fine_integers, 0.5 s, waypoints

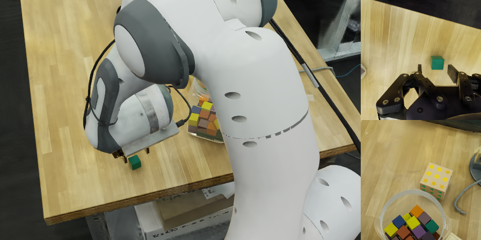R 491 42 38, 0 0 -100, 2 100 0, 57. Camera -168 282 1042, 54 -31 -78, -49 -87 0
49117,4186,3807,-246,-31381,-45,5737

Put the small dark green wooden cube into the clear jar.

48284,4610,1917,-453,-31379,79,5766
